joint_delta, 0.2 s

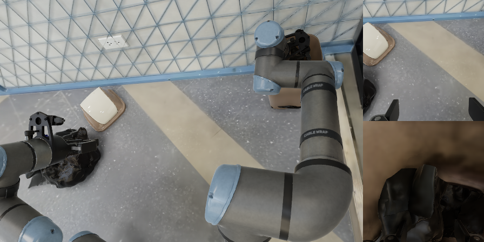R joints 84 -60 80 -131 -98 68, 775 -253 193, 33 -17 -93, -92 -28 -27, 62. L joints 71 -128 112 -102 -80 -16, 368 335 432, 49 1 -87, 0 -100 -1, 87. Camera 151 -199 1055, 39 32 -86, 13 -95 -29

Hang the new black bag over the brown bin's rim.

R499504503496501498500
